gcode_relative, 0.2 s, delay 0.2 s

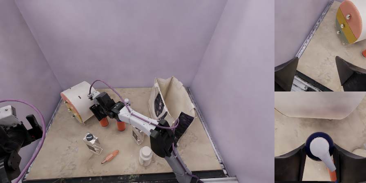R 396 165 159, 52 59 -62, 75 -66 1, 55. L 190 409 329, 80 42 -43, 47 -88 0, 87. Camera -86 -33 839, 70 -5 -71, -5 -100 2

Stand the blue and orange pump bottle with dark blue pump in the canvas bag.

T1 G91 G1 X7.5 Y-12.5 Z27.6 A1.8 B-1.7 C-1.9 S14.1
